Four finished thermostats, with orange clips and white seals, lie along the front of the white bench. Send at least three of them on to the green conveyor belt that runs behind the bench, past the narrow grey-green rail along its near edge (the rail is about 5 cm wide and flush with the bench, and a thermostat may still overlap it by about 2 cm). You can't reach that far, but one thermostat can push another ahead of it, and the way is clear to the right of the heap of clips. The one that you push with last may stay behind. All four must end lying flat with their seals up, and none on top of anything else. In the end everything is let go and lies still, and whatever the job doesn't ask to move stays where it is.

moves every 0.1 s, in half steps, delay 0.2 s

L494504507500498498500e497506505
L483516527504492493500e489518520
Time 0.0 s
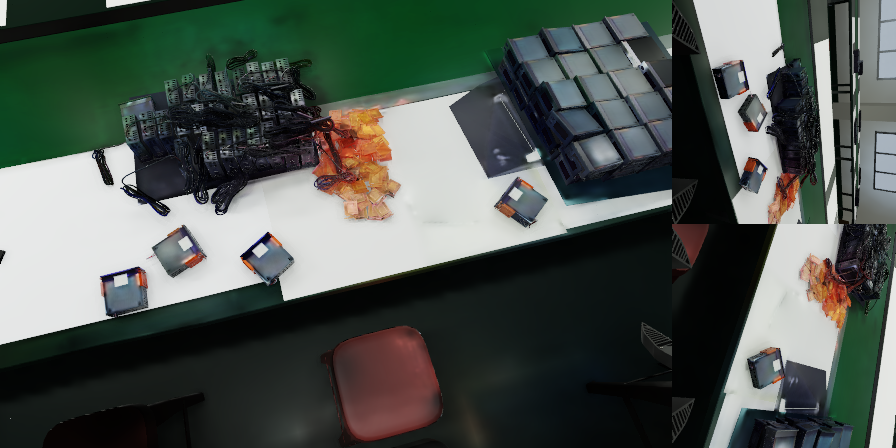C568 R619671290454559566581499558094e634673183 L406673237515529594599499485095e461678129

L466532556505486487500e480536542
L459550585505482479500e468550564
L459562613502480476500e459558587
L467574638498482475500e454558606
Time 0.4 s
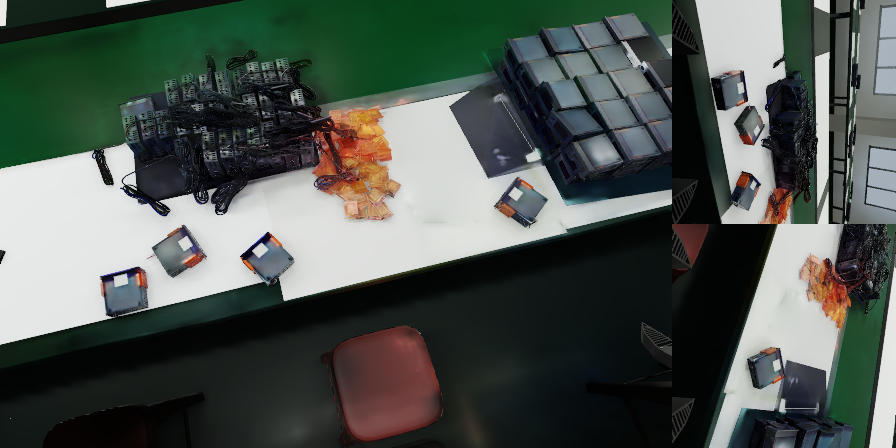C568 R619671290454559566581499558094e634673183 L399679247507526596599491495095e457683137

L481576656493484478500e451552620
L497578666484486482500e448542632
L512572667478490491500e447528637
L520558659473492500500e449512636
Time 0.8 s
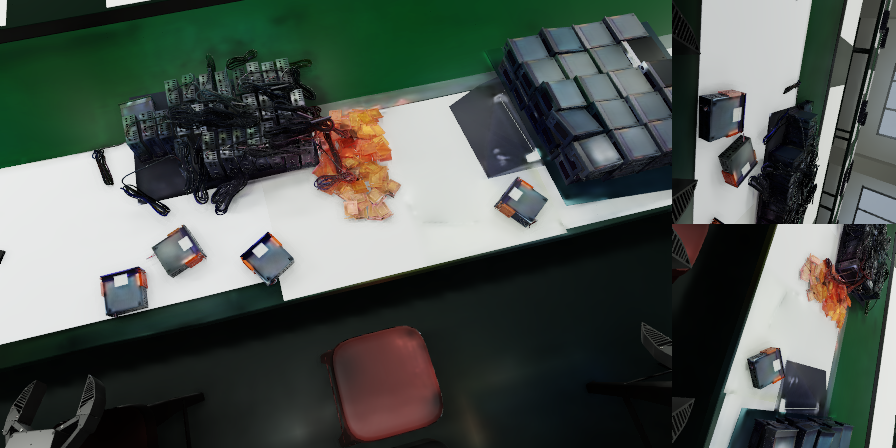C568 R619671290454559566581499558094e634673183 L393697276497534594596476512095e448693158

L520546640471494508500e452498631
L515530617472496514500e456486617
L507518592471494520500e461478602
L498506567475494521500e470476583
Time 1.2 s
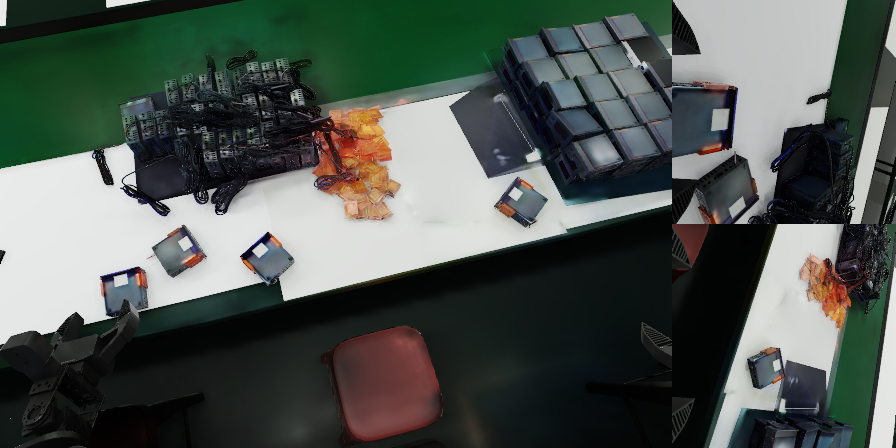C568 R619671290454559566581499558094e634673183 L395709304489552585596484523095e439694183

L495496546483498519500e477480560
L494496525489498512500e488486534
L500498510495500505500e494494515
hold
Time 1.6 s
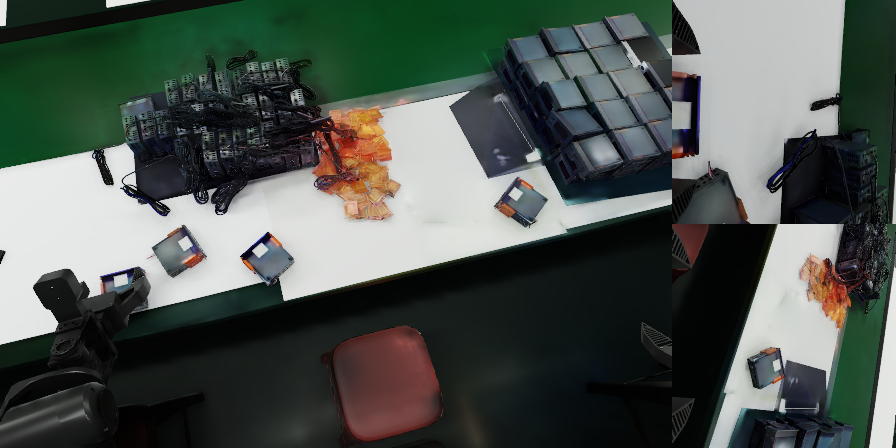C568 R619671290454559566581499558094e634673183 L394709314479561576596499528095e434691196

hold
hold
hold
R500502502e500502502
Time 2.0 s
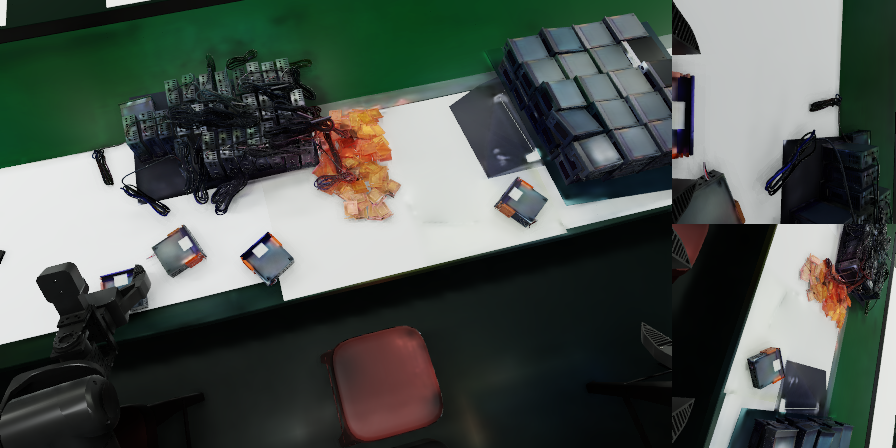C568 R619671290454559566581499558094e634673183 L394709314478562576596500527095e434690197

R496506509501500504500e497506505
R489512522502502509500e493514513
R484518533503502513500e489522520
R476524541504502517500e484528525
R469528552506504520500e480534530
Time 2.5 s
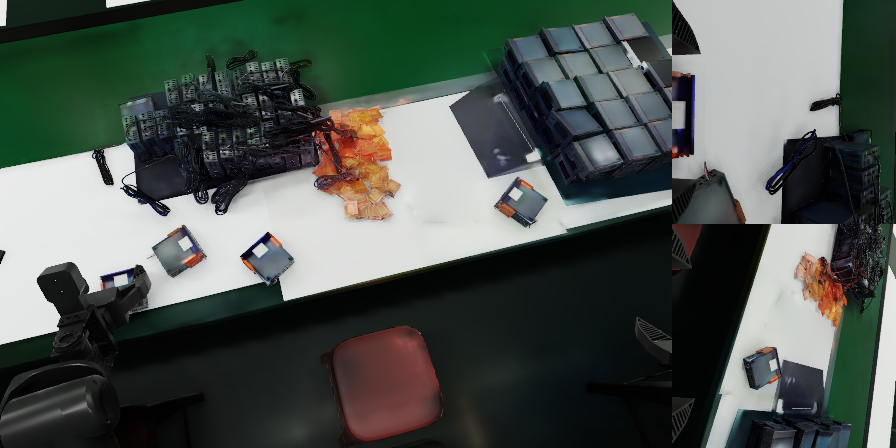C568 R618673294452556567582502557094e633676185 L394709314479562576596500527095e434690197

R457534560505502524500e476538540
R444536569502502525500e472540547
R430540576502502527500e471540555
R413540580502500527500e463540559
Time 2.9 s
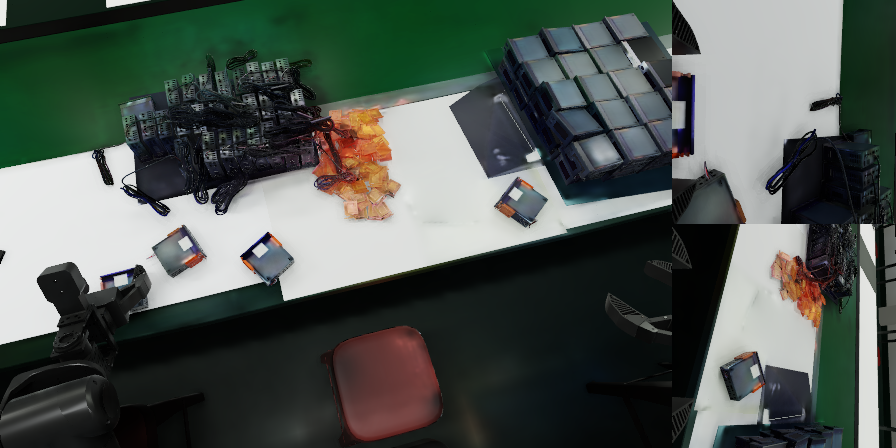C568 R610679306446546571583513555094e628683193 L394709314479562576596500527095e434690197

R398542585499498529500e459540566
R379536586497496528500e456538574
R361534584496494526500e451534577
R342528577494492523500e448528578
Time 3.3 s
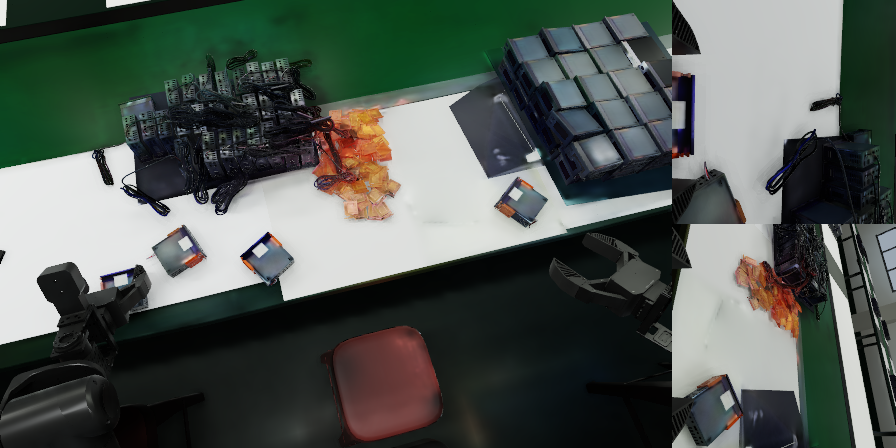C568 R591688323439535571579529554094e620690205 L394709314479562576596500527095e434690197

R325526569493492521500e446522580
R313520560492490515500e441516583
R302516545491486510500e440508587
R297508532492484506500e440500587
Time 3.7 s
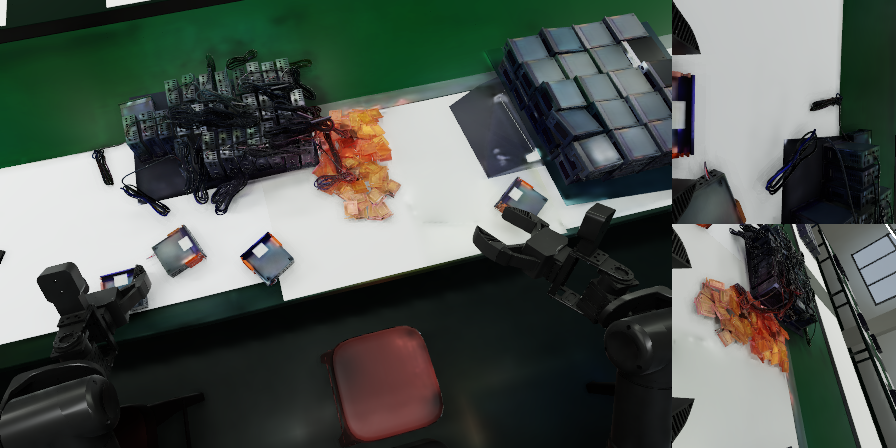C568 R557694338432530567572542555094e610695221 L394709314479562576596500527095e434690197

R297508515492484500500e439494582
R301506500493484494500e440488580
R310506488495484488500e441482576
R323510476498484483500e442476572
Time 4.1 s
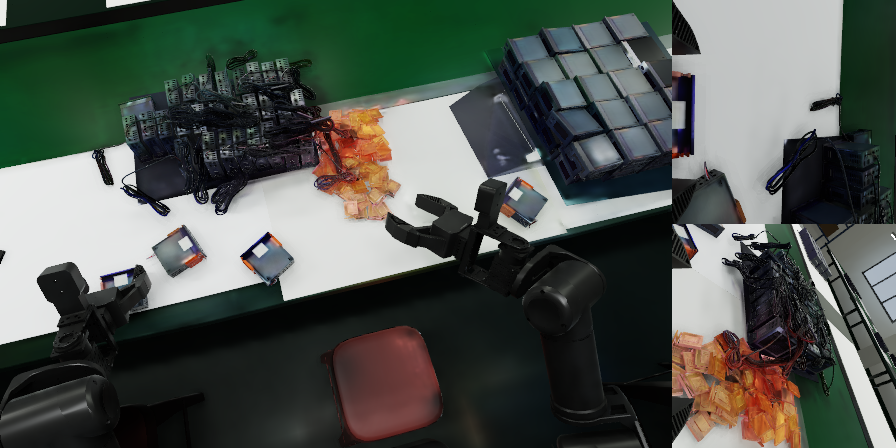C568 R517696343426533558566545559094e598694238 L394709314479562576596500527095e434690197

R339514468501486480500e445472567
R359520462502488476500e450468562
R382522460504488474500e454466557
R402524464506490473500e455466551
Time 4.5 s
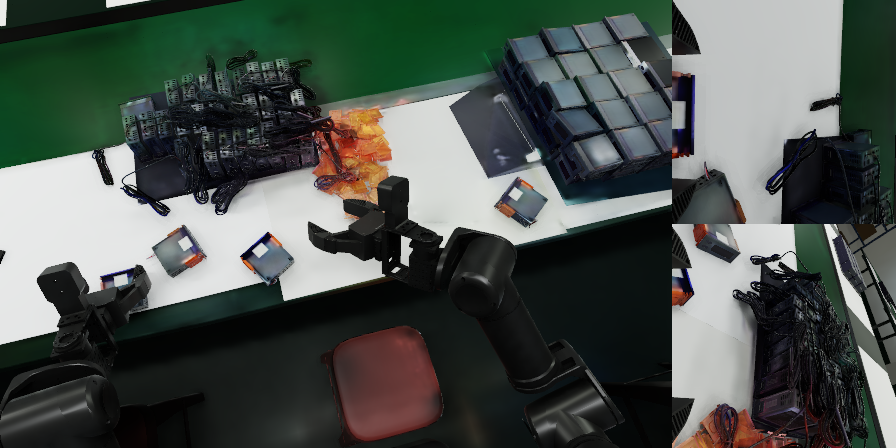C568 R485699337427544551567537564094e587689251 L394709314479562576596500527095e434690197

R421528469509494471500e459466544
R439526473511494472500e464466539
R454524479512496474500e469468534
R468522486512498476500e475472527
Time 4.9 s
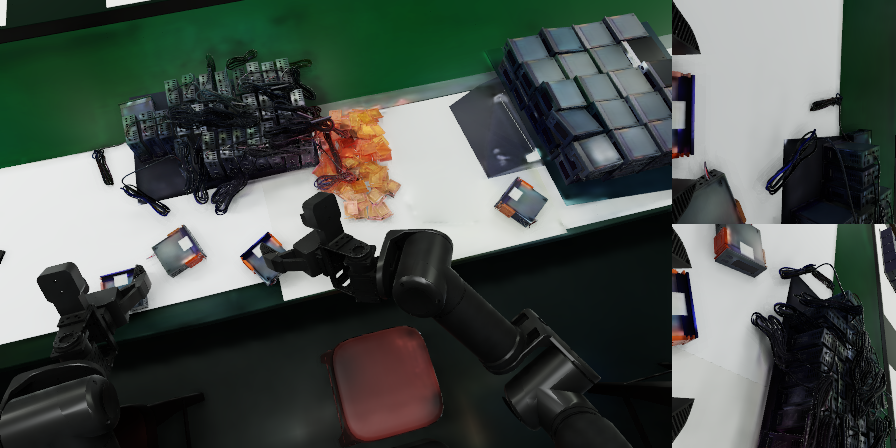C568 R469705331434556551570519569094e579683260 L394709314479562576596500527095e434690197

R478520489511498480500e478476522
R487514495510500484500e484480517
R492512498507500487500e489484514
R494506499504500493500e492490508
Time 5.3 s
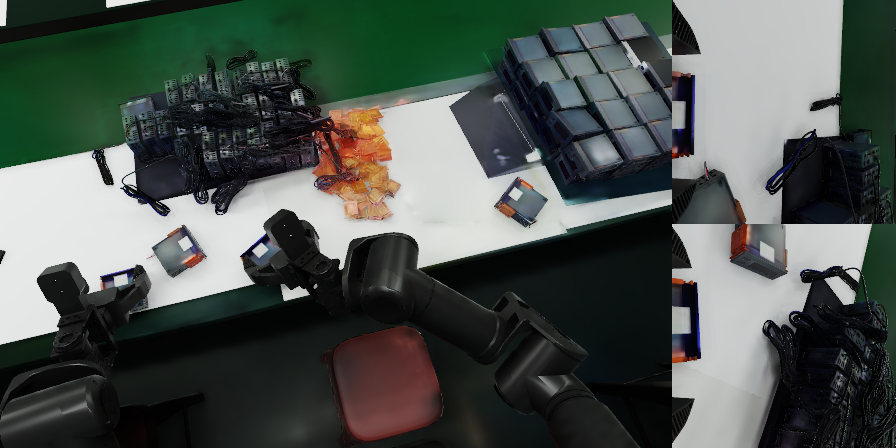C568 R464709329443561555571503570094e574678265 L394709314479562576596500527095e434690197

Re495496503
hold
hold
hold
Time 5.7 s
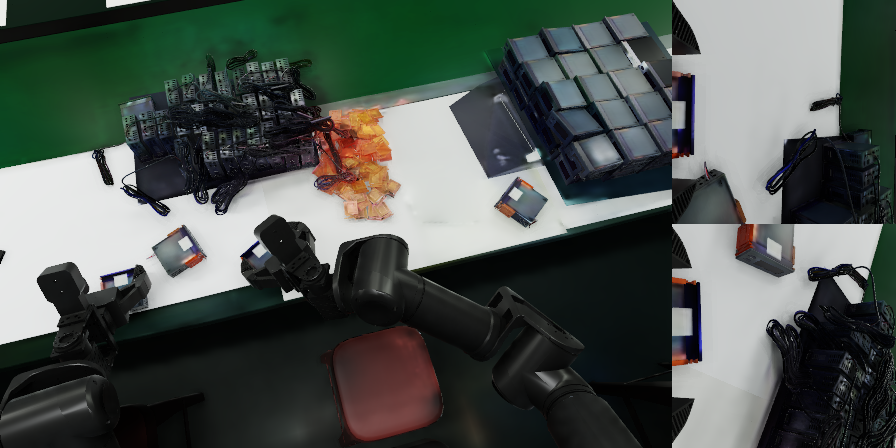C568 R464709328444561556571500570094e573677266 L394709314479562576596500527095e434691197

hold
R497506495502498500500 L502508490500498500500
R496512489502494500500 L505514481
R496518483500494498500 L506518475502496500500
R499514487 L503512480
R498520491e514490510 L502520490
R499526496e516490512 L499524498
